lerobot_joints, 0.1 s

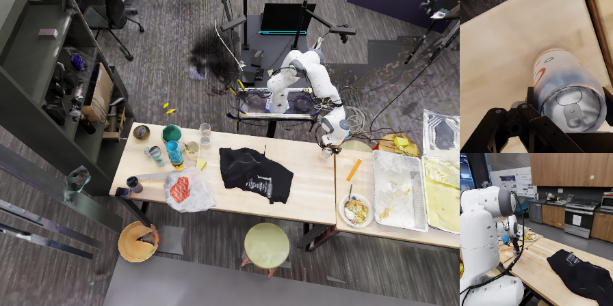R joints 33 12 1 -128 -4 141 69, 449 303 99, 0 -1 -100, 54 84 -1, 67. Camera 1412 -373 1897, -47 0 -88, 0 100 0
{"j1.pos": 33.2, "j2.pos": 12.0, "j3.pos": 0.7, "j4.pos": -128.3, "j5.pos": -3.8, "j6.pos": 140.6, "j7.pos": 69.2, "grip.pos": 76}

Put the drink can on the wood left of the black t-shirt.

{"j1.pos": 32.6, "j2.pos": 13.3, "j3.pos": 0.9, "j4.pos": -127.7, "j5.pos": -3.0, "j6.pos": 141.9, "j7.pos": 67.0, "grip.pos": 30}
